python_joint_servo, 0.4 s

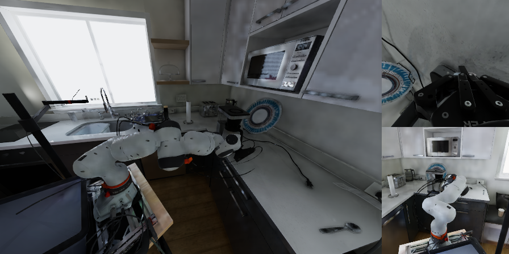R joints -58 67 46 -79 -21 168 -94, 806 -322 23, 70 10 -71, -66 46 -59, 0. Camera 14 -583 619, 61 65 -45, 73 -69 0
arm.servo_j([-1.017, 1.163, 0.801, -1.378, -0.360, 2.925, -1.643])
arm.gripper.move(0.000)

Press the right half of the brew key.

arm.servo_j([-0.988, 1.151, 0.776, -1.381, -0.359, 2.951, -1.613])
